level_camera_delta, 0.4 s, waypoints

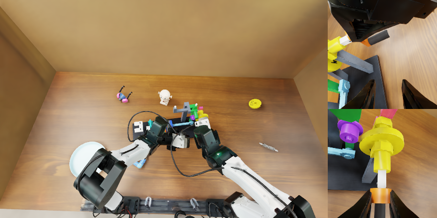R 198 758 301, 14 67 73, 94 -33 13, 21. L 108 780 267, 88 45 12, -7 38 -92, 31. Camera 895, 0 87 49, 100 0 0

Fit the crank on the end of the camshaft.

R503506497499501499488 L500500500500500500499
